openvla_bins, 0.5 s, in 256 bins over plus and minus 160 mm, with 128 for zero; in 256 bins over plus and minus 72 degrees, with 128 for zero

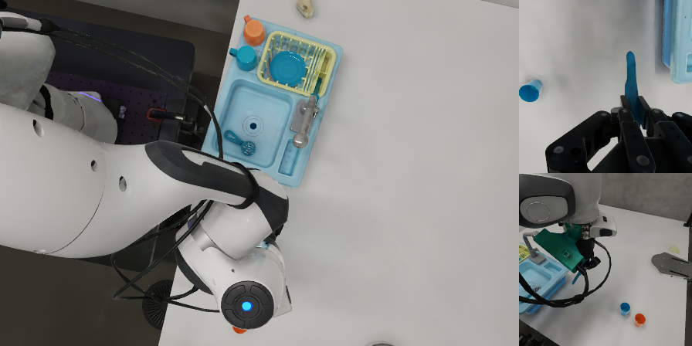R 15 148 821, 8 -7 99, 42 -90 -9, 16. Camera 1053, 0 -6 -100

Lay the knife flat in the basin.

121 30 160 137 120 140 0
